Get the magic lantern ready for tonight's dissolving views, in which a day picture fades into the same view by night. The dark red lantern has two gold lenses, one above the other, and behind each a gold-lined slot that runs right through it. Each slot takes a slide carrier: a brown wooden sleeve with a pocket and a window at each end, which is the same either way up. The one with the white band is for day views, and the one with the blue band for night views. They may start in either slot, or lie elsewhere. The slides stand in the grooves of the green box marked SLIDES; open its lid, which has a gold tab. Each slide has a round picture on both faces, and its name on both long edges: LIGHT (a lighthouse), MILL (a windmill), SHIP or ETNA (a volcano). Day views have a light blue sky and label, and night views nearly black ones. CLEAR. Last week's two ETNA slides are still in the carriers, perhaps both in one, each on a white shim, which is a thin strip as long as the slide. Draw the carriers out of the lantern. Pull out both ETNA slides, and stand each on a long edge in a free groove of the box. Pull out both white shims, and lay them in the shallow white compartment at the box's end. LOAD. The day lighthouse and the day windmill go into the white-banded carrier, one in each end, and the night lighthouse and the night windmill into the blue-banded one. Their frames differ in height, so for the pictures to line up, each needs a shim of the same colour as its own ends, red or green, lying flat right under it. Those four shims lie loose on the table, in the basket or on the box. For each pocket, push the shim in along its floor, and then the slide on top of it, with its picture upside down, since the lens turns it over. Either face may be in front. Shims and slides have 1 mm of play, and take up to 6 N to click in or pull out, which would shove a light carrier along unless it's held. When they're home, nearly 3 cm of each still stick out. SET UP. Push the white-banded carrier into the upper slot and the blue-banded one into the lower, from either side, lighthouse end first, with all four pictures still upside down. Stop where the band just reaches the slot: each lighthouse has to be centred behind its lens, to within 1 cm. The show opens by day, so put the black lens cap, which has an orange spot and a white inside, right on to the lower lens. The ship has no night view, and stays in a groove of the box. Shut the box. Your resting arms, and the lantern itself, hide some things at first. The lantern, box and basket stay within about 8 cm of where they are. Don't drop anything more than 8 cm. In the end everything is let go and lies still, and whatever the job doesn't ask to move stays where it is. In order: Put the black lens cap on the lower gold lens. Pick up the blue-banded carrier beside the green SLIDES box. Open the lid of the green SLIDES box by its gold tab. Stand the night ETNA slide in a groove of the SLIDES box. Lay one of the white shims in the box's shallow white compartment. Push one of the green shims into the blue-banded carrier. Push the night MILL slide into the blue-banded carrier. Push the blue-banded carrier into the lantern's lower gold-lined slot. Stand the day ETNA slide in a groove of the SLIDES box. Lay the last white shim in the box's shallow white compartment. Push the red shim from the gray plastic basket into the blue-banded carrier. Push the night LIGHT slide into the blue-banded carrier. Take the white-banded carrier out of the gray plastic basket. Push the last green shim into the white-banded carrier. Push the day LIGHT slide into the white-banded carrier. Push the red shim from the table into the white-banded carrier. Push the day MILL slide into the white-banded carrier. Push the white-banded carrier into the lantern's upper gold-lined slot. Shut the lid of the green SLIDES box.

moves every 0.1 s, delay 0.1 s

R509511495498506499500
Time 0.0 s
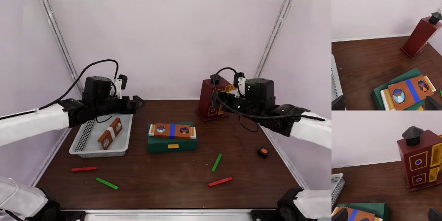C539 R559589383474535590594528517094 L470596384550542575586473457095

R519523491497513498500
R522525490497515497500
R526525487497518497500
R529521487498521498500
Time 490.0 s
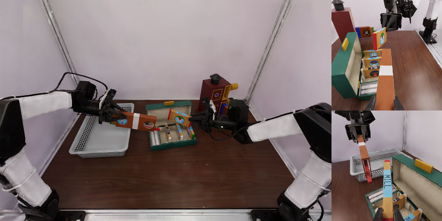C539 R527612379404509525525502597012 L461606375596527502502502400021

R487506489504473502490
R483509488502480502490
R482512487500486501490
R483511489500489501490
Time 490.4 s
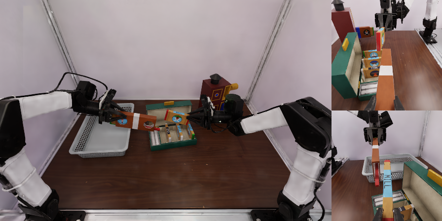C539 R524611379401506509509498600012 L461606375596527502502502400021

R485510490500491500490
R488510491500492500490
R491512491499493500490
R490515491498493499490
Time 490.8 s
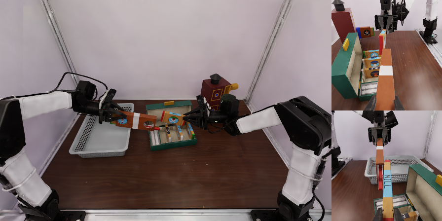C539 R520611379400505506505497600012 L461606376596527503502502400021

R490518491497494499490
R490517491498494499490
R493515493498495499490
R495512494498495499490
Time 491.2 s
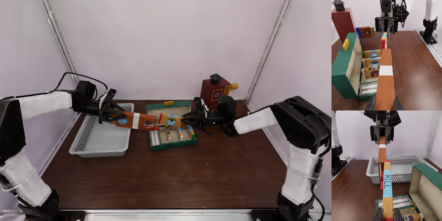C539 R518614377400506503503498600012 L461606376596527503502502400021

R497510495498496500490
R497510495499496500490
R498511495498496499490
R498512495498496499490
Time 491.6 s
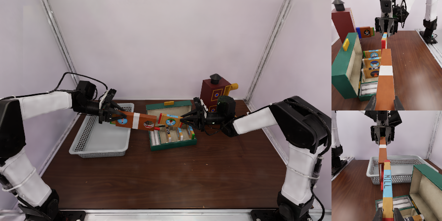C539 R517613378400506503503497600012 L461606376596527503502502400021

R498511494498496499490
R498507494498496500490
R499502495
R500499497
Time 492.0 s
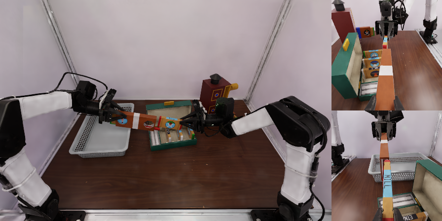C539 R517616377400506500500499600012 L461606376596527503502502400021

R501498499
R501499500
hold
hold
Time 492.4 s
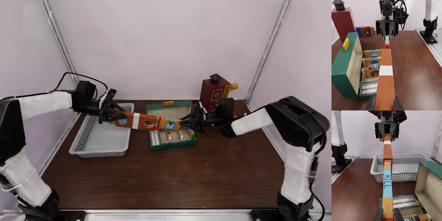C539 R517616376400506499499499600012 L461606376596527503502502400021

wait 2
R497500501 L501498500
R495499501 L502496501
R493499501 L502495502
R493499501 L502495502
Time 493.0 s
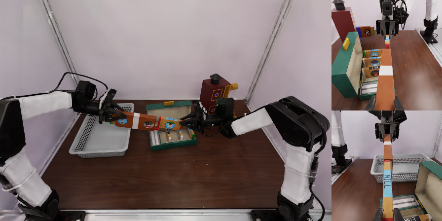C539 R516616376400506498498499600012 L461606376596527503503502400021

R495500502 L502495502
R497501503 L502494501500501500490
R498501503 L502493501
R498501503 L503490501
